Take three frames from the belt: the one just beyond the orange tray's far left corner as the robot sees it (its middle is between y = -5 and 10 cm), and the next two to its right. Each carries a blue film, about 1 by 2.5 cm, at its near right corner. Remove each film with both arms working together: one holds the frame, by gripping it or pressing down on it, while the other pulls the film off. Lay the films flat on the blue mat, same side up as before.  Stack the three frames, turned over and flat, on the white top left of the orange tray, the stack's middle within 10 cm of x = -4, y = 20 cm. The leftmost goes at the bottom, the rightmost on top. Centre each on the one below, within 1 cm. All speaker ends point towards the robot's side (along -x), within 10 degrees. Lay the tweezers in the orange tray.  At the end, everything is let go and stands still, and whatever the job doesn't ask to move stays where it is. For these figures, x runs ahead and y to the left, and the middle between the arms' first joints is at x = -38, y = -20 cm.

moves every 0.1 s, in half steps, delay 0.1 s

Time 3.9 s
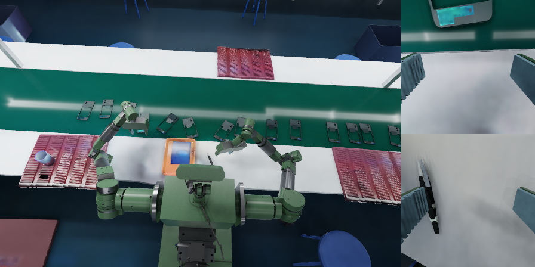C560 R535804385476597505593522528086e619782372 L411801419502600500600498492086e361777374

R436510463490490464500e374464544
R450504470495492470500e397466529
R467502478499494478500e427474518
R481500489501496486500e456484508
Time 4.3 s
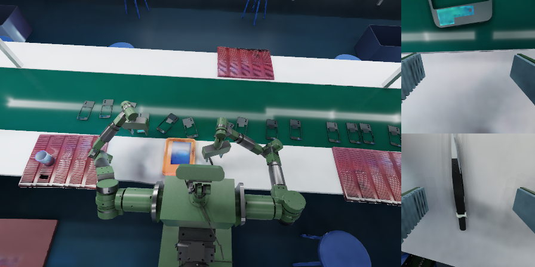C560 R525805379497600499594503533086e599776380 L411801419502600500600498492086e361777374

R494500496e482494503
hold
hold
hold
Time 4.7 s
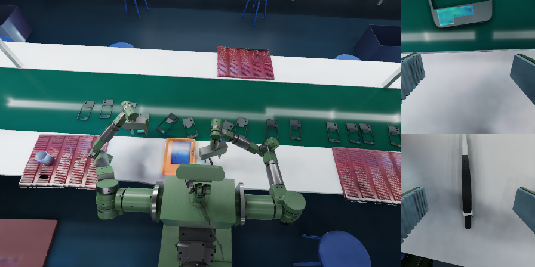C560 R524805379500600499594501533086e594775381 L411801419502600500600498492086e361777374

hold
R498510498500496500460
R496522494500494500460
R496526494500494500466
R498524496500496500485e495534480
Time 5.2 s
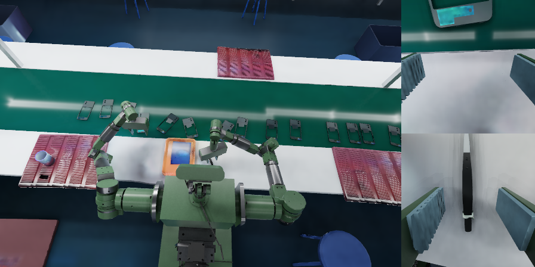C560 R523808378500600499593500536048e595776380 L411801419502600500600498492086e361777374

R500522498500498500493e495536478
R500518498
R500510500
R500504500500500500470
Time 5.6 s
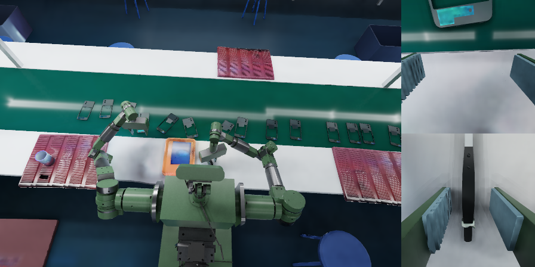C560 R523812378500600499593500537038e594781378 L411801419502600500600498492086e361777374

R498502500500500500470
R500500500500500500485
hold
hold
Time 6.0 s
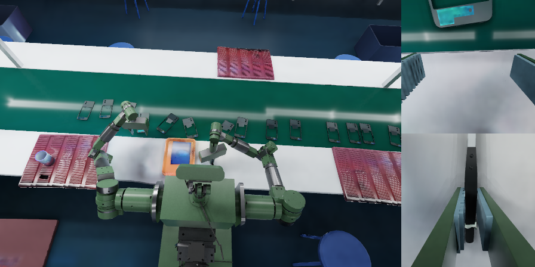C560 R523812378500600500593500537011e594781378 L411801419502600500600498492086e361777374

hold
R500486500
R500472500
R482468497500516500500
R464468492500532502500
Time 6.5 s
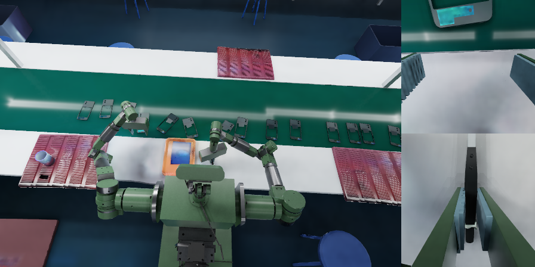C560 R522808377500600499595500532011e591780378 L411801419502600500600498492086e361777374

R455468490500536502500
R457468490500536500500
R476482493500520500500
R492494496
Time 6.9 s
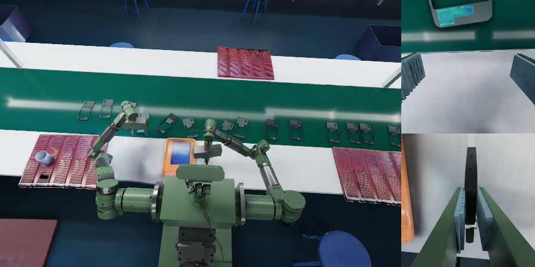C560 R514803375499600500600501510011e582778378 L411801419502600500600498492086e361777374

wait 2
R498500500e498498500
R490500500500508500500e490498498
R478500499500520500500e480498497
R466500498498528500500e470498495
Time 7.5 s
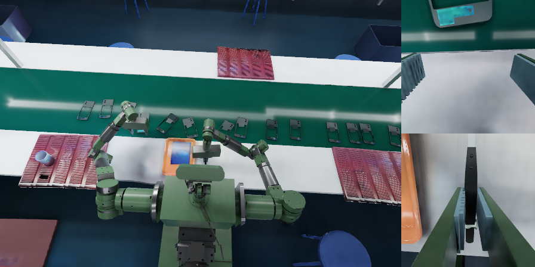C560 R513803376500600500600500502011e579778378 L411801419502600500600498492086e361777374

R458500496498534502500e462498494
R450502492500540502500e457498490
R445502491500546500500e451496488
R441500491500548500500e447494487
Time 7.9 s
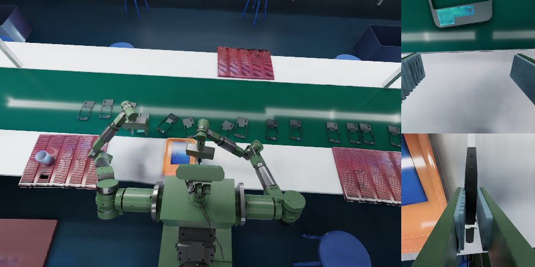C560 R503803375499600499596501471011e571777376 L411801419502600500600498492086e361777374

R439502489500550500500e445494485
R439502485498552500500e445494483
R441502483498550500500e447494481
R443502483500548500500e449494480
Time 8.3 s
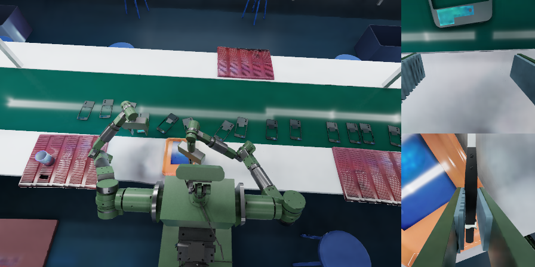C560 R490803372499600499578500437011e560776373 L411801419502600500600498492086e361777374

R447502483500546498500e453492480
R453504484500542498500e457492482
R459502484502536500500e463496482
R467502486502528500500e471496485
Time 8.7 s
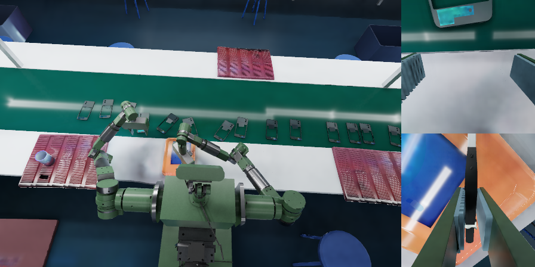C560 R481804369500600500554500416011e551775369 L411801419502600500600498492086e361777374

R475502489500520500500e477496489
R486500495500512500500e488498493
R496500498e494498496
hold
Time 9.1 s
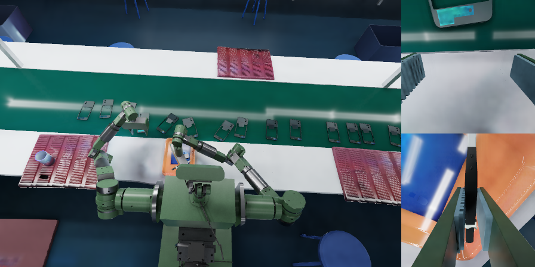C560 R478804368500600500545500411011e548775367 L411801419502600500600498492086e361777374

hold
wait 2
R496512500
R492522500
R490526502
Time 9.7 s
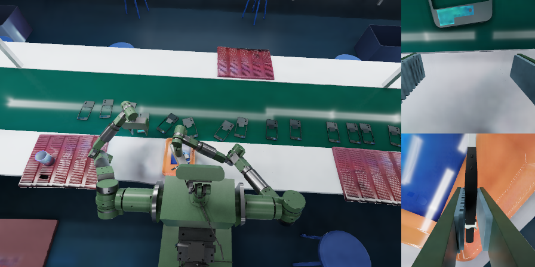C560 R477806368500600500544500410011e548775367 L411801419502600500600498492086e361777374

R494518502
R498516500
R500520500
R500516500
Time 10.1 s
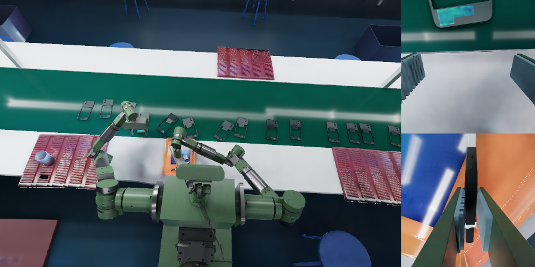C560 R476810368500600500544500410011e548777366 L411801419502600500600498492086e361777374

R500510500
R500504500500500500516
R500500500500500500516
R500500500500500500506
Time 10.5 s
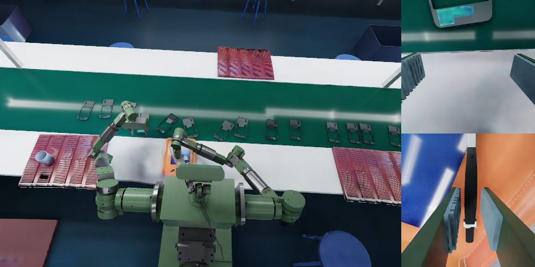C560 R476811368500600500545500410027e548778366 L411801419502600500600498492086e361777374

hold
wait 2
R500476500
R500452500
R518454507500508500540
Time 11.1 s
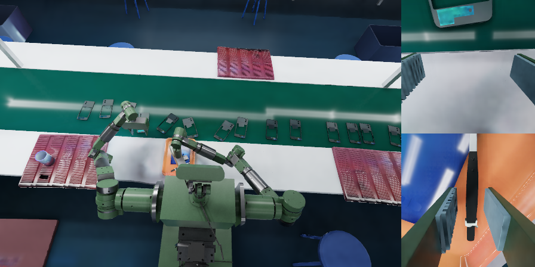C560 R476807368500600500545500410027e549777366 L411801419502600500600498492086e361777374

R533464512500518500540
R541470516500520500540
R541470516500520500525
R525482511500512500509
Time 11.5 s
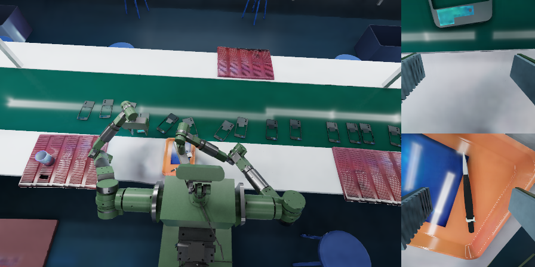C560 R483800371500600500532500405084e550775368 L411801419502600500600498492086e361777374

R506494504
hold
hold
R508502506e508502504
R531506526500502500500e531504515
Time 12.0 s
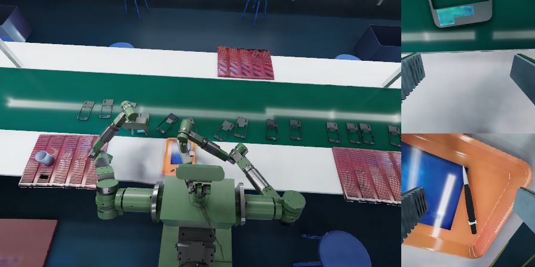C560 R485799372500600500530500405086e554775370 L411801419502600500600498492086e361777374

R561512551498506500500e561508527
R592516572498508500500e592512536
R620516584498508500500e618514536
R645516589498510500500e640512533
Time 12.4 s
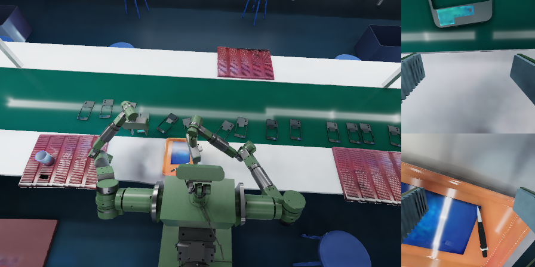C560 R503802385500600499527499404086e570777375 L411801419502600500600498492086e361777374

R664514584498512500500e657510526
R676510575500512500500e667506514
R681506563500512500500e668500500
R679502547502512500500e664496486
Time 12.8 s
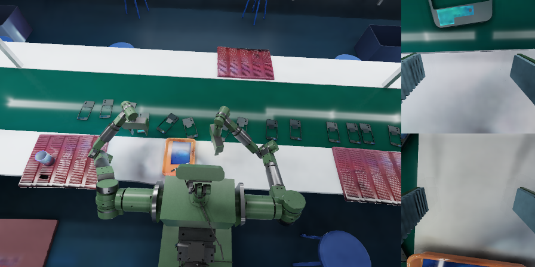C560 R538804400500600498519498402086e602778378 L411801419502600500600498492086e361777374

R670500532502512500500e651494475
R651496519502510498500e633490469
R627496508502508498500e609488469
R592496501e579492472
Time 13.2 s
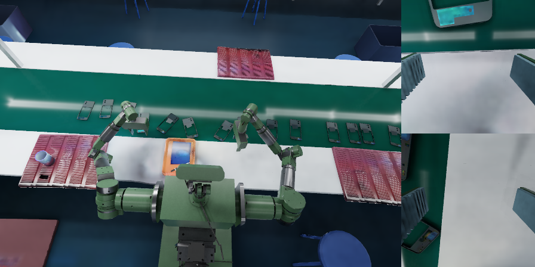C560 R569804404500600500513499401086e628777374 L411801419502600500600498492086e361777374

R556496501e545494482
R520498501e518496493
hold
hold
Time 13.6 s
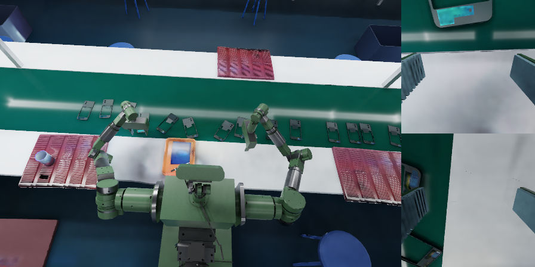C560 R576803405500600500512500401086e636776371 L411801419502600500600498492086e361777374

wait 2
L508502506500504500500e506498506
L533508522498514498500e525496519
L566514545498528498500e550492536
L593520560500538498500e570486549
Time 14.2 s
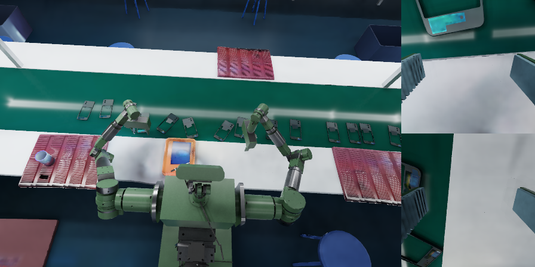C560 R576803405500600500512500401086e636776371 L417803424503600498598497481086e367775378

L605520563500544498500e581480552
L605518561502546502500e585476550
L597512555504542504500e580472544
L578508542504532504500e566474535
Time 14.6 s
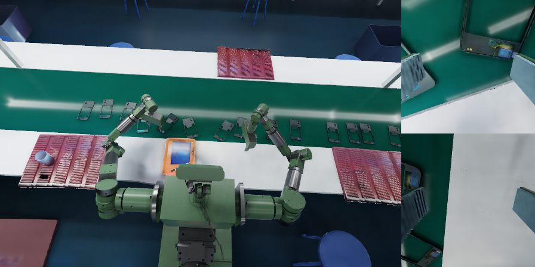C560 R576803405500600500512500401086e636775371 L438807437501600498587498451086e381772387

L547502526502520504500e543482520
L519500511500508502500e518492509
L504500504
hold
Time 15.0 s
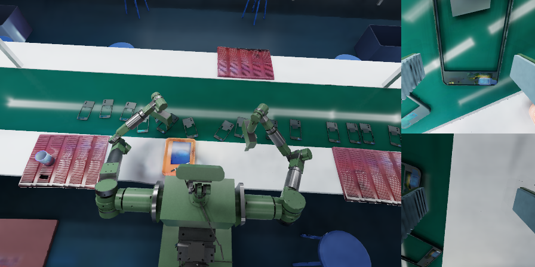C560 R576803405500600500512500401086e636775371 L444808440500600499582500443086e388769390

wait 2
L504512498
L508522498500504500500
L508526498
L504524498
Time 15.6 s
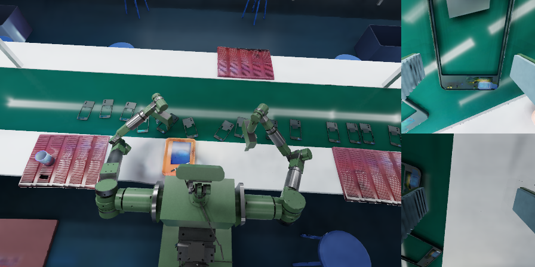C560 R576803405500600500512500401086e636775371 L445811440500600499581500442086e388770390

L500522498
L500516500e490498498
L500510500e490496500
L498502500500500500471
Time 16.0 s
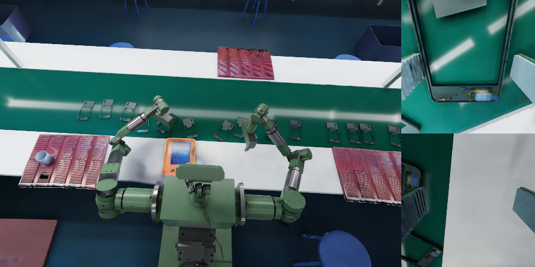C560 R576803405500600500512500401086e636775371 L446814439500600499581499442086e388771389

L500502500500500500471
L500500500500500500484
L500500500500500500485
L500500500500500500485
L500486500
L500472500
